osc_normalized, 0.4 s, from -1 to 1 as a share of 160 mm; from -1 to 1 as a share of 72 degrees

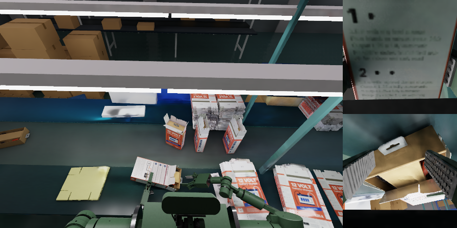R 381 -57 78, 22 72 -66, -85 47 23, 67. L 409 201 99, 99 -16 -1, 3 24 -97, 68. Camera -75 57 1292, 69 0 -72, 1 -100 1

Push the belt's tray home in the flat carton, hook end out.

[0.056, 0.050, -0.112, 0.084, -0.178, 0.220, -0.61, 0.000, 0.000, 0.000, 0.000, 0.000, 0.000, -0.33]
